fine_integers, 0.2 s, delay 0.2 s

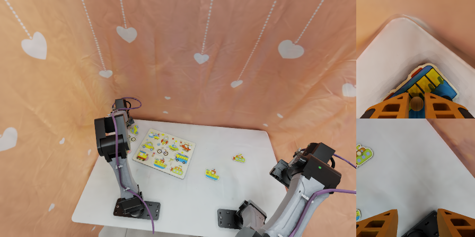R 128 -338 211, 27 -23 -93, -65 -76 0, 34. L 442 423 27, 40 32 -86, 63 -78 0, 11. Camera -109 62 811, 63 3 -78, 9 -100 3
12826,-33763,21051,27896,-10200,5183,3368,44244,42321,2748,-27073,-9530,-7540,1052

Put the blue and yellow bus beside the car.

12823,-33762,21065,27892,-10202,5178,3380,43919,42119,1513,-27143,-9441,-7445,0
